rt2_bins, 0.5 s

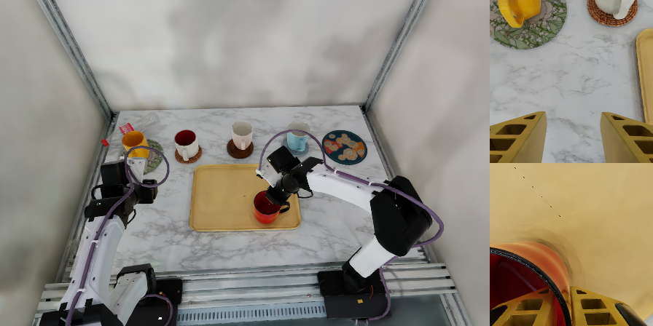R 272 -89 72, 23 26 -94, 73 -68 -1, 8. L 278 315 158, 68 -2 -73, -4 -100 0, 36. Camera -166 36 897, 57 -4 -82, -5 -100 1

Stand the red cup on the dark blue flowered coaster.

0 129 127 155 127 128 128 255 128 128 128 128 128 128 156
